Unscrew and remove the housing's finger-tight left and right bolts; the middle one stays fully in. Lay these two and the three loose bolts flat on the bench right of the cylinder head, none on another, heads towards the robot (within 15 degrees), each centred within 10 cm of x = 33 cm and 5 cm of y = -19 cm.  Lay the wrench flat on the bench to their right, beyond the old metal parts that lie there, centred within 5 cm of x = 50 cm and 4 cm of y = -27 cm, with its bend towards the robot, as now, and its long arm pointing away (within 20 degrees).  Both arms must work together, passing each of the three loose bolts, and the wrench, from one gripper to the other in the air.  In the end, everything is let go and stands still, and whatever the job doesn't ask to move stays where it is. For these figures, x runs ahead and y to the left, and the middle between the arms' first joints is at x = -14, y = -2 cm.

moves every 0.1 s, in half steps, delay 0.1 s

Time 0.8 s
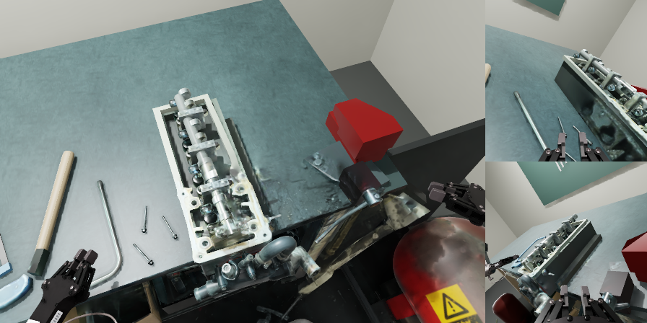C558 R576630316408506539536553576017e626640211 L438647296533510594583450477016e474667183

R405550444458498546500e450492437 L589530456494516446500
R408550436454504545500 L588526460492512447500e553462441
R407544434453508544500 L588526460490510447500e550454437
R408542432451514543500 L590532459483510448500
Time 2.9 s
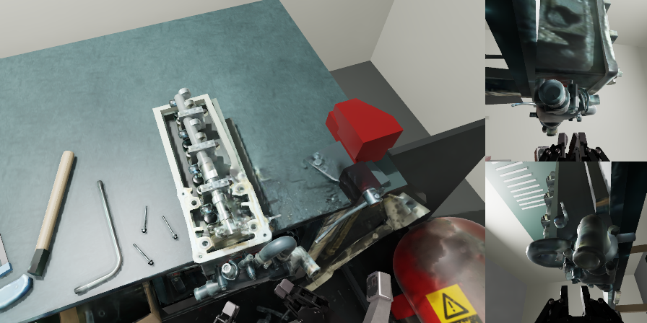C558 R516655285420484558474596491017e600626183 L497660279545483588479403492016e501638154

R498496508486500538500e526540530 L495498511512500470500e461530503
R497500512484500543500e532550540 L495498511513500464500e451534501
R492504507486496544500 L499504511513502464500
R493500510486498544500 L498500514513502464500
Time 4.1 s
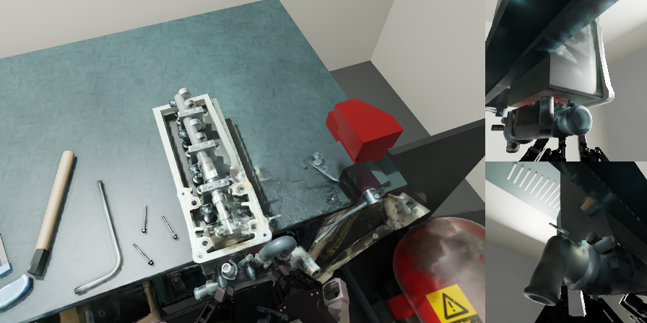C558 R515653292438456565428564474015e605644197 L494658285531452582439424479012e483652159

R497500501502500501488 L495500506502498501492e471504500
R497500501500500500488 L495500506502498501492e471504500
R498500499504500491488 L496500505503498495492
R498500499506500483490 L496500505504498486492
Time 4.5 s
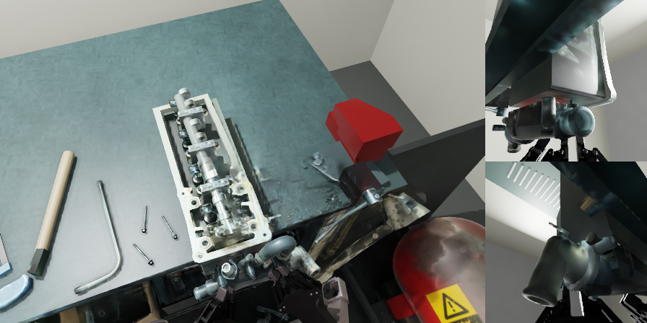C558 R515653292437456564428565474012e607645199 L495658285531451582438424478009e479653159

R498500499509500477490 L496500505507498481492e478516514
R498500499509500477490 L494500504508498479492e473518516
R498502499509498476490e521486501 L496500503508500479492
R496502498510498474490e522484500 L496500503508498479492
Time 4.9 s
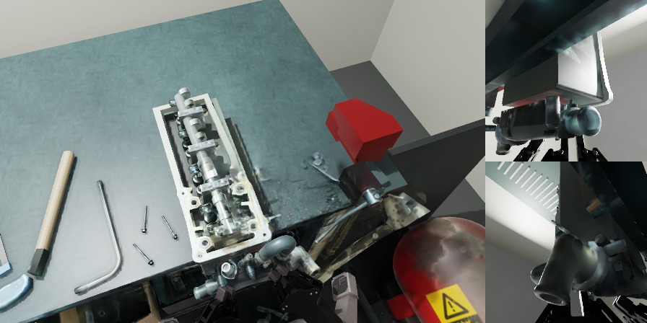C558 R515653292431462562438576478012e610642198 L494658285523444580429434475009e476655161

R496500498510500474490 L496500503509498477492
R499500497508500473490 L496500503509500477492e483518523
R499500497508500473490 L496500503509500477492e478518523
R501498498509500476491 L496500503509500477492
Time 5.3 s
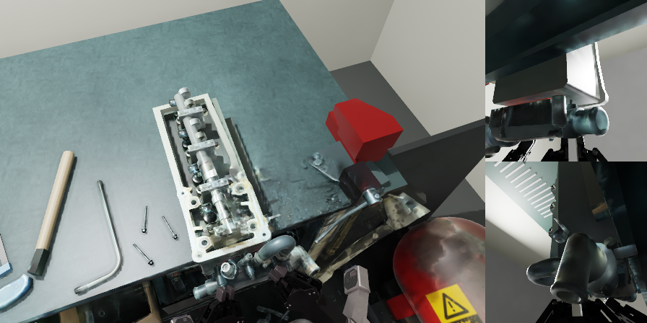C558 R514654292425472560454587483010e613639197 L494658285513436576420448471009e476658165

R501500498509500476491 L496500503509500477492
R501500498509500476491 L496500503509500477492
R501500498509500477491 L496500503508498479492e493514523
R501500498509500477491 L496500503508498479492e489514523
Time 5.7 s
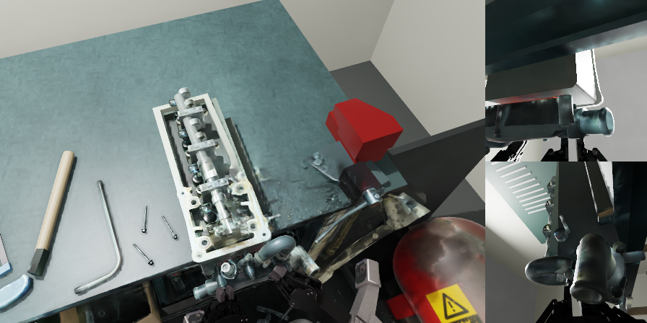C558 R514654292421482559470595489009e615635196 L493658285503431572412464468009e477661170

R501500498508500479491 L499500502507500481492
R501500498508500479491 L499500502507500481492
R501498498505498489491 L498500504503500488492
L498502504
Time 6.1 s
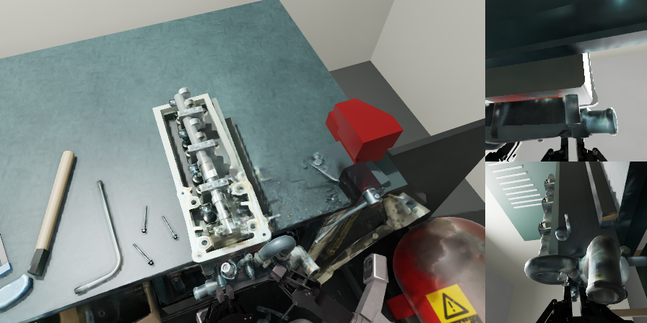C558 R514654292419490558484599494009e617633196 L493657285493428569409477466009e476663173

hold
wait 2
R501498498500500500514 L499502502499500502514
R499498497500500500507 L497502501499500502507
R499498497500500500505 L498500499499500502505
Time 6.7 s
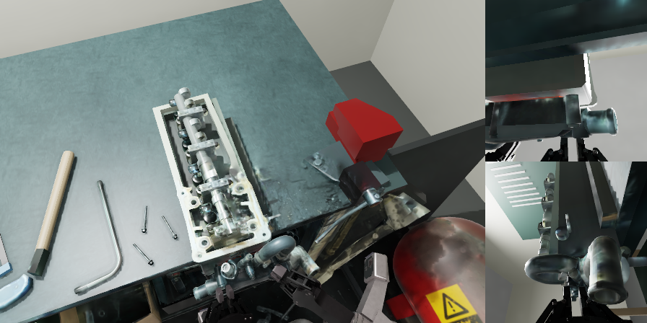C558 R514654292419491557485599495013e617633196 L493657284492428568408478467012e476663173

R501502498
R502502496498500504500 L503502499498500504500e482502500
R503500495497500507500 L504502497498500508500e479500497
R503502495490500526500 L506502496492500525500
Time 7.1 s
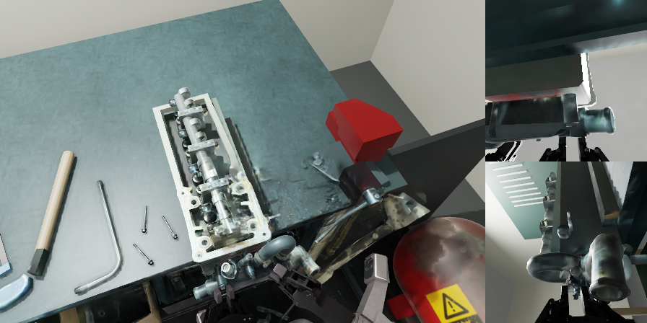C558 R514654291419489557483598494016e617633196 L493658284493428569409476466014e475662172

R503500495483500545500 L506500496485500541500
R501502498478502556500 L501502494479500554500
R501502498476502564500 L499502493479500559500
R499502502479500559500 L495500496482498551500e476460449
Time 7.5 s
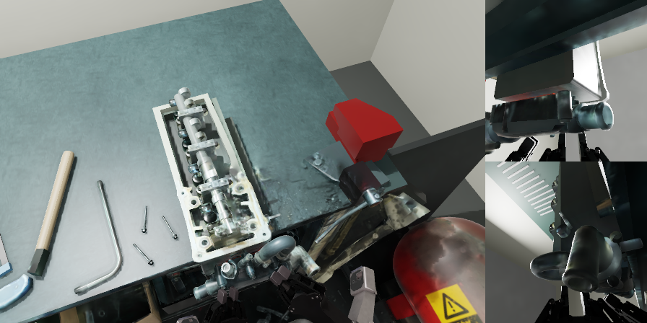C558 R515653290426470560451585483016e614637197 L495658284515438577421446472015e469658165

R497504505482500547500 L496498498486498544500e485464457
R496502509489500528500 L494498504489498528500
R493502510493500514500 L493496506495500515500
R495500511497500505500 L494498508
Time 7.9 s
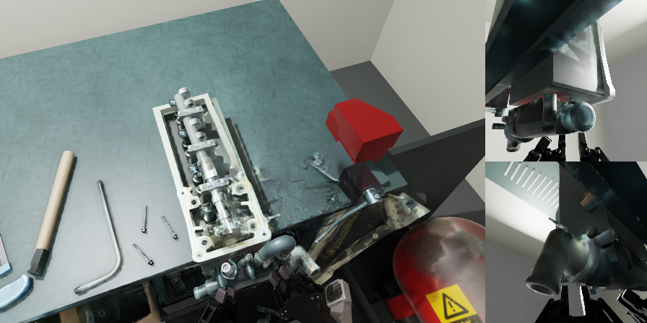C558 R515653291436457564429566474016e609644199 L495659284530451582439424478015e465652158

R496500509 L493500510
R497500507500500500484 L493500510500498500485
R497500505500500500484 L493500510500498500486
R500500504499502502491 L493500506500498500493
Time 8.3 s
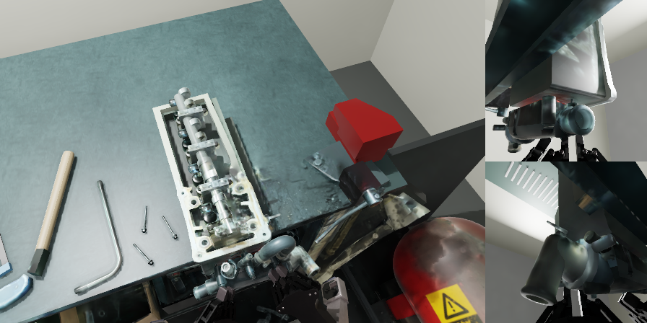C558 R514653292437456564428565473010e608645200 L495658285531452582439424479008e464652158

R501500503500502500491 L493500506500498500493
R501500503503502493491e513498506 L493500506503498493493
R501500503508500484491e517494506 L493500506505498485493
R499500502509500477491 L493500506507498481493
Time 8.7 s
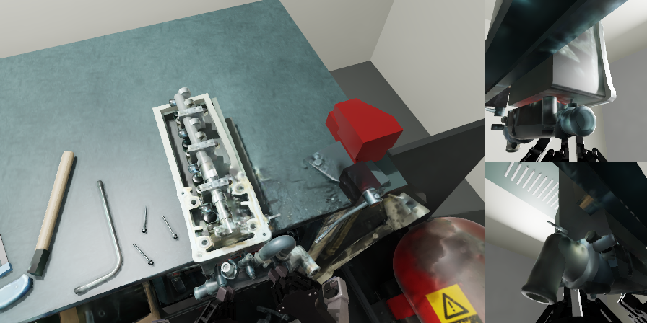C558 R514653292436457563430567474010e609645200 L495658285530450581436426478008e465653159

R501500503509502477491 L493500506507498481493
R501500503509502477491 L493500506508498479493
R502500501509500476491 L493500506508498479493
R502500501508500473491 L493500506509498477493
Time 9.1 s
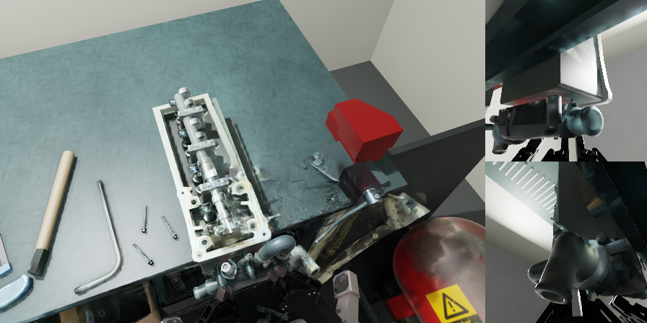C558 R514653292429464561442579479010e612642200 L494658285522442579427437474008e467656163

R502500501510500474491 L493500506509498477493
R502500501509502476491 L493500506507498477493
R502500501509502476491 L494500504507498477493
R502500501509500476491 L494500504509498477493
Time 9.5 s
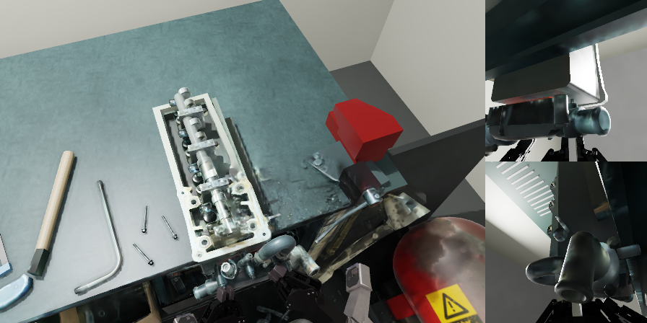C558 R514654292424474559458589485010e615639199 L494658285511435575417452471008e470659167

R502500501509500476491 L494500504509498477493
R502500501509502476491 L494500504508498479493
R502500501509502477491 L494502504508498479493
R502500501508500479491 L494502504507498481493
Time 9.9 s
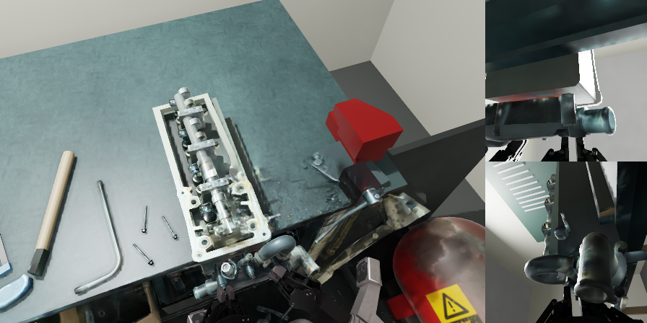C558 R514654292420484558474596491010e617635198 L493657285501430571411467468008e474662171

R502500501508500479491 L494502504507498481493
R503500499504500486491 L496502500503498488493
R504498497 L497502496
R505498494 L499502493499498502493
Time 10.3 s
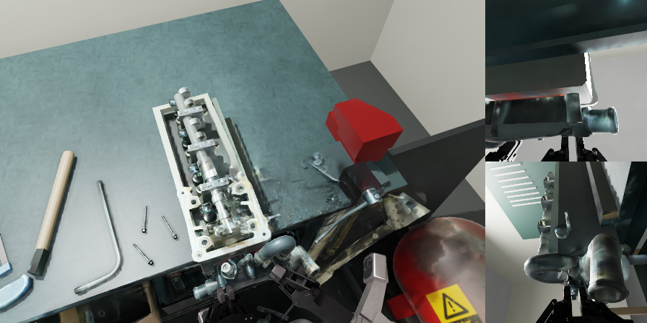C558 R514654291418491557485599494010e619633197 L493657284493427568408478467008e476663173

R506498492 L501502489498498504493e485496490
R504500495 L500502491e484498492
L500502496
hold
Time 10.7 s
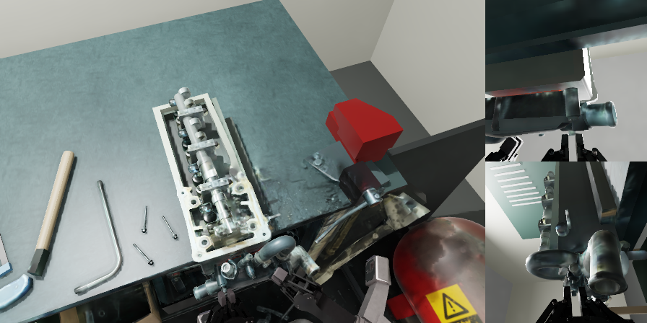C558 R514654290418491557485599494009e620631197 L494658283494428569409476466008e474663172

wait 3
R503500495499500502491 L500500496499500502493
R504500491498500504491 L502500492498500504493
R504500491497502505491 L502500490497500505493
R504500491 L502500490497500505493
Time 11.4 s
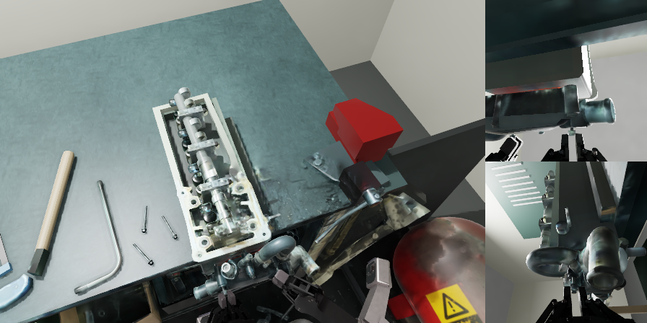C558 R515654289419490557484599494009e620630196 L494658282495428569409475467008e474662172

R503500495498500504514 L501500494498500504514
R501500498499500502509 L501500498499500502511
R500500500500500500507 L500500500500500500508
hold
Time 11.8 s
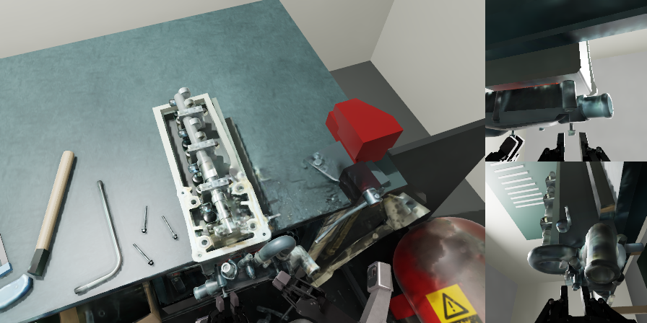C558 R515654288419489558482598494017e620629196 L494658281496429570410473467018e473661170

hold
hold
R498500508 L497502507
R500502518 L495504515
R501500521 L493502519
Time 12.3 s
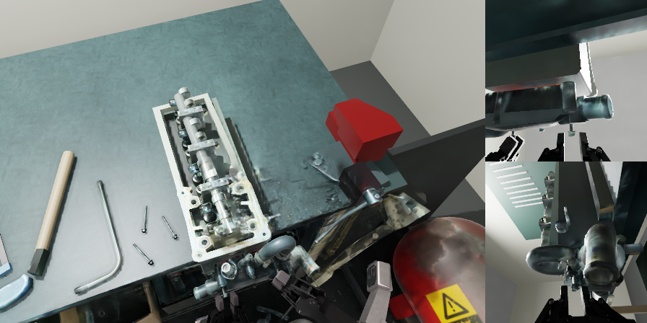C558 R515654289419489558482598493017e620630196 L494658282496429570410473467019e473662171

R500500518 L494502517
R500500509500500500483 L496502509502500501482
R500500504500500500483 L498500504502500501482
R500500500499500502490 L499498502500500500492
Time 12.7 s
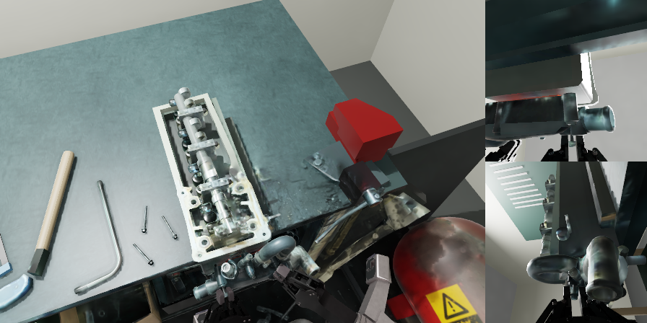C558 R515654292419489558482598494010e620632197 L493659284496429570410473467009e473663173

R500500500499500502491 L499498502500500500493
R500500500500500500491 L500500500500500500493
hold
R503500493499500502491 L502500492498500504493
R506500483498500504491 L506500483497500507493
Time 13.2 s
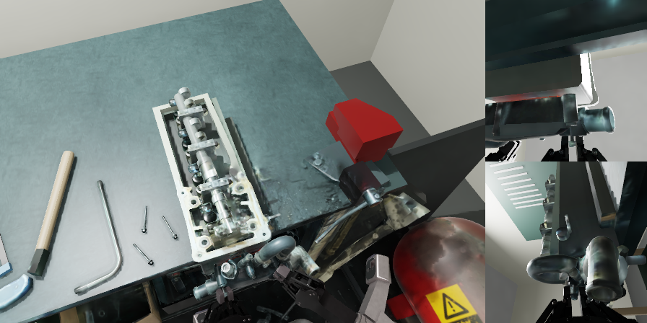C558 R515654292419489558482598493010e620632197 L493658284496429570410472467009e473662172

R509502476497500505491 L510500474496500514493
R510502469 L512500470494500517493
R512502466498500504491 L513502468491500523493
R513502464497500505491 L514502467490500526493e499464451
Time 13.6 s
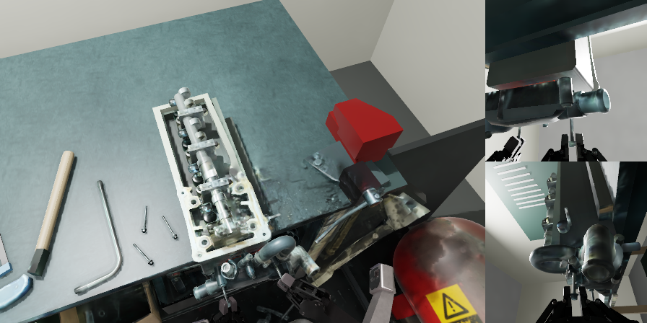C558 R517654287420487558479597493010e621628196 L495658279504431572413462468009e471659167

R512502461 L513500464490500526493e503460448
R512502461496500503491 L511500463488500525493
R538498480513502502491 L489480472493494532493
R563494499529504499491 L468460478499488539493
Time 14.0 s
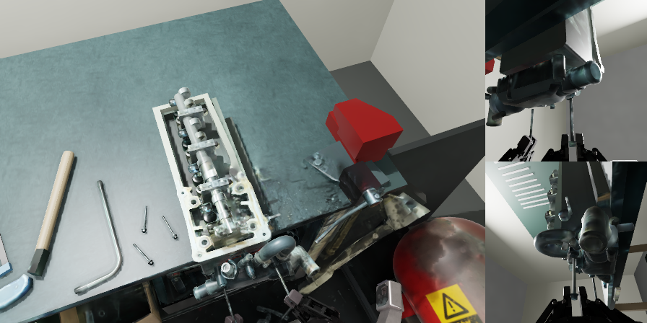C558 R521653281421483558475597494010e623622194 L497658273516438577423443471009e469652157

R586496530544510486491 L466428506504490548493
R594494549553514477491 L474410527506494554493
R562502585548518461491 L484396548510500549493e482492496
R526510612538524447491 L495402557509504542492e488516516
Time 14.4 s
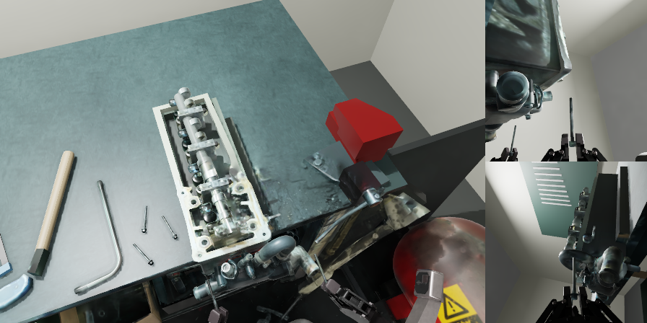C558 R537652288422475558488596526010e626622197 L492645276533445577448421467009e463645152

R500502626531526448491 L499414553511504532492
R488502627526524450491 L503428546510504525492
R477500627524524449491 L508436553508504526492
R474498625521524446491e467596555 L510432558509506528492
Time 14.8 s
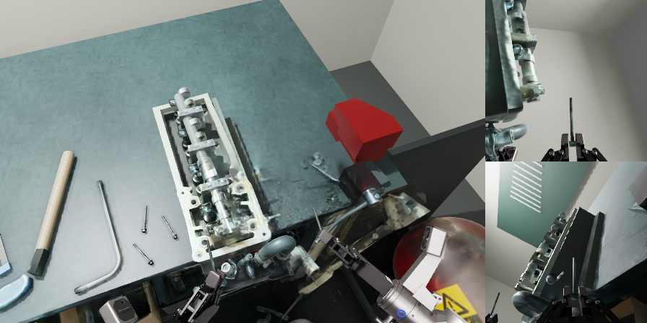C558 R537657313427494568532585541010e623634202 L493630287547451574466413464009e460650157

R468496618518520444491e467598575 L514426569510506531492
R468496618518518444491 L518428579509504533492
R465496607512514442491 L522436584508502530492
R461498596508512442491 L525444583509500528492
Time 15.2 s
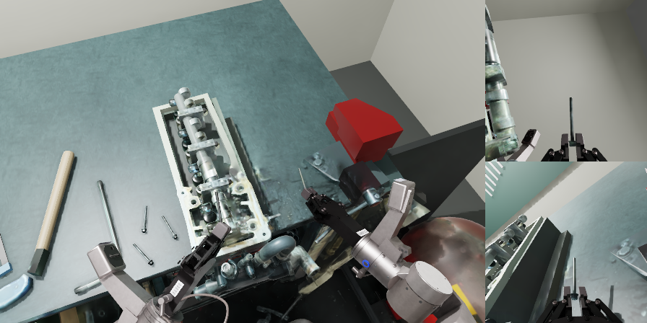C558 R532661336440517578570558540010e617652218 L496619302559461571484408463009e453661175

R460496580502506441491 L528458586507500523492e488538632
R458500569495502440491 L531466588503498521492e498526630
R460494561494502442491 L534478591501496521492
R458494555493502446491 L535480590502496519492
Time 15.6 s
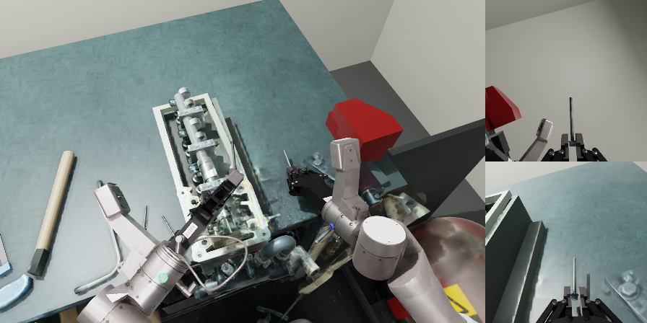C558 R527666351459545580591521535010e606665244 L501613319563471572501408461009e450668200

R466498539495500464491 L535486590502496519492
R475504526499498484491 L535486590502496519492
R490520511499500493491 L531490575500496513492
R496526503 L524492558499498511492
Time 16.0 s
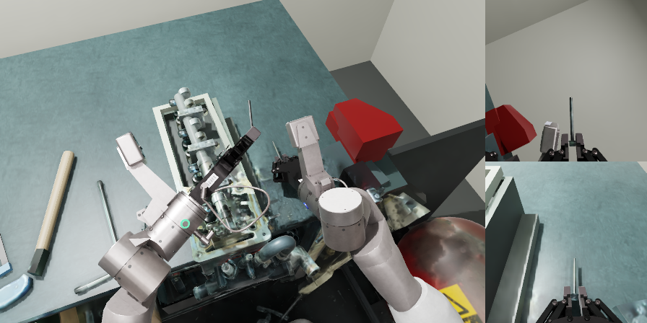C558 R522668358471555578594501534010e593668259 L507611337564479574515409461009e451667220

R500518500501500498514e523494511 L514496531499500506492
R501512498499500497509e521494512 L506496512
R502502501501500498506
hold
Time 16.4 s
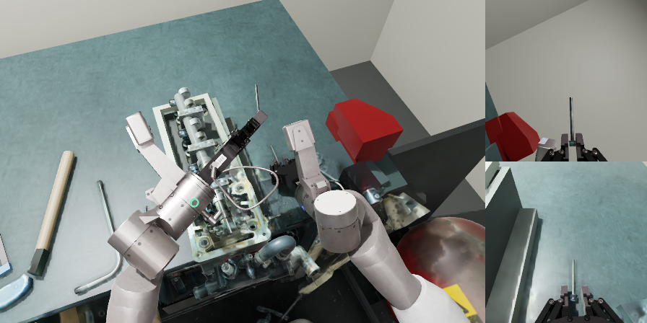C558 R521670358472556578594500534017e595667260 L509610343564481574518409462009e451666227

hold
hold
R500476500498498504500
R500452500499498506500
R504408506498494532500
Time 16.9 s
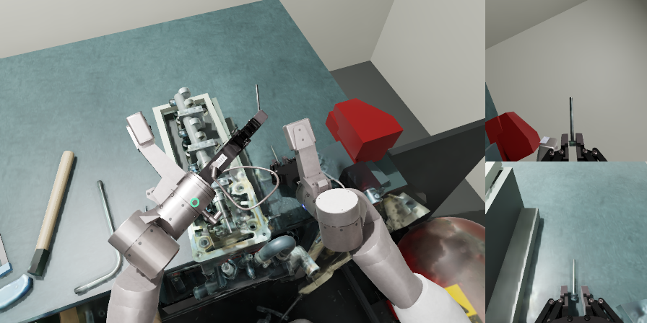C558 R521668358470556577594501535017e595667260 L510610343564481574518409462009e451666228

R506388507496490556500 Le483496499
R521374512495492566500e531492504 Le481494498
R518378509493488570500e531492504
R517388506495488566500
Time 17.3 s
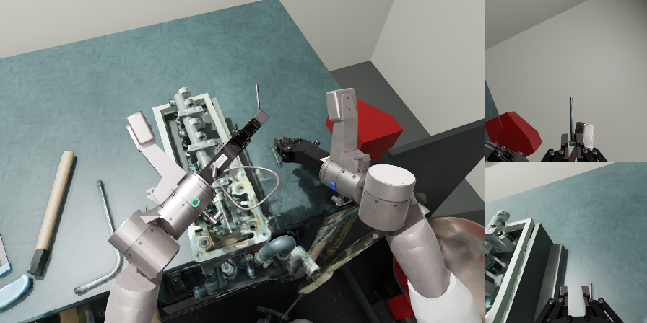C558 R520646358443542570582539542017e595667261 L510610343564482574519410462009e450665228

R508402497493490565500
R495420487491490565500e495506473
R490432484490488564500e495506469
R483448479489486561500
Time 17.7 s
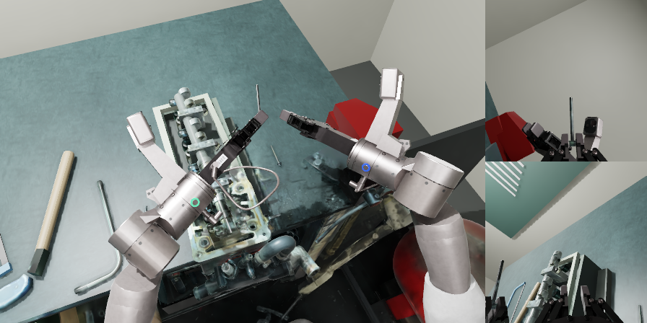C558 R520625356423512562549574546017e594668257 L510610343564482574518409462009e450665228

R478450476488488563500
R474454470488486563500
R473456469488486563500
R474466475488488554500e481502465 Le489496499
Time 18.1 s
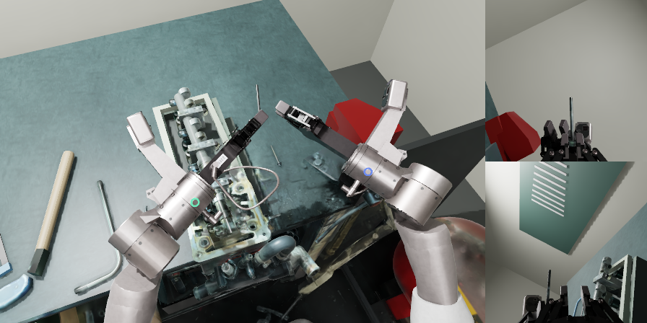C558 R515613350418480554507590544017e588670249 L510610343564482574518409462009e449665228

R477472478490490544500e502500477 Le487496498
R486492487495494520500
R494502495497498505500
hold
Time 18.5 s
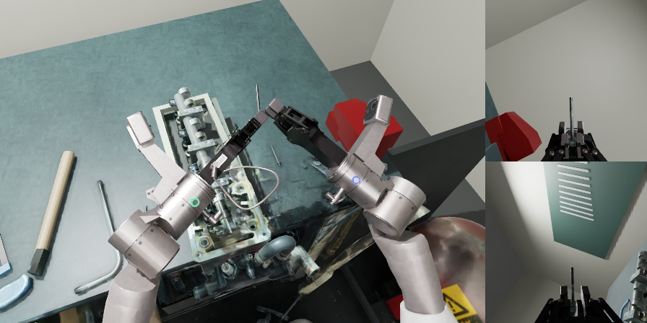C558 R512609346422463551482590539017e585670245 L510610343564482574518409462009e448665228

hold
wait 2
R483492512499492497500
R467484522500486496500
R466476526502490496500
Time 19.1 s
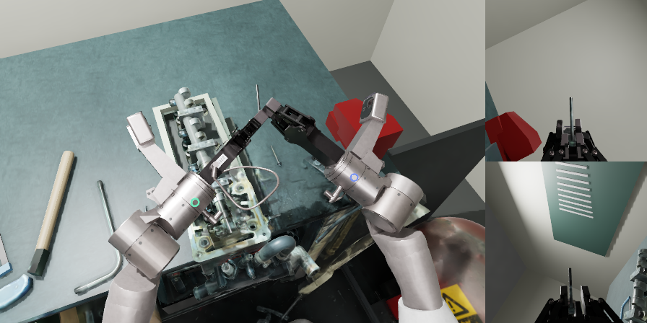C558 R510608348420464549481591537017e585670247 L510610343564482574518409462009e448665228

R468478520e509494555
R481486511502498501482e516496532
R493498501503498499482
R500500500500498500491
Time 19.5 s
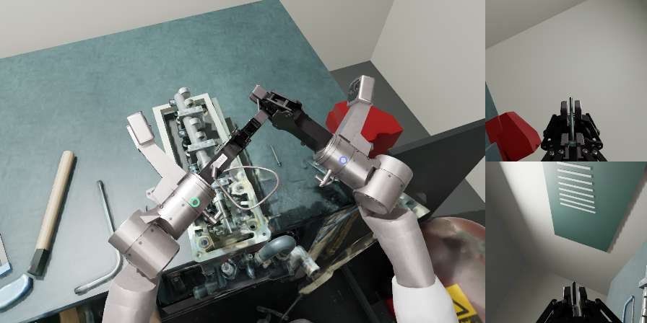C558 R505605351419464546481591537007e585670256 L510610343564482574518409462009e448665228

hold
hold
hold
hold
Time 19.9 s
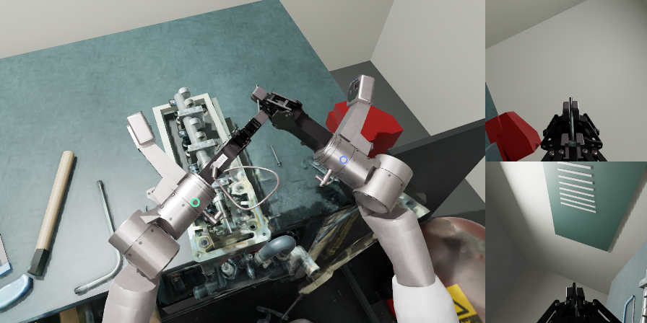C558 R505605351419464545480591537004e586670257 L510610343565482574518409462009e448665228

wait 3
L500500500500500500514
L500500500500500500514
L500500500500500500512
hold
hold
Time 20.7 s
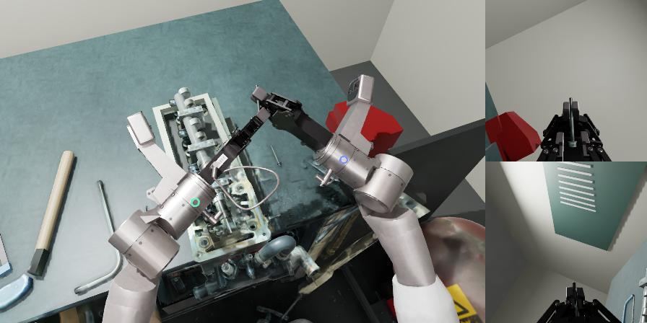C558 R505605351418464545480591537004e586669257 L510610343565482574518409462021e447665227

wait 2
L485504484
L469510468501500503500
R505526509503506479497 L442530464498498519500
R512550517505512461497 L424546464496496531500
